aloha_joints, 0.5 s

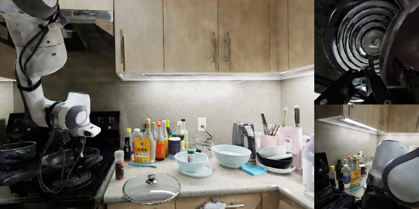R joints 10 14 18 -130 6 156 49, 513 289 103, 12 20 -97, 43 87 23, 35. Camera 25 -323 387, 92 40 -1, 40 -92 -2
[0.179, 0.252, 0.309, -2.272, 0.112, 2.727, 0.850, 0.40]

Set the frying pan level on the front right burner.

[0.193, 0.260, 0.297, -2.274, 0.083, 2.760, 0.841, 0.00]
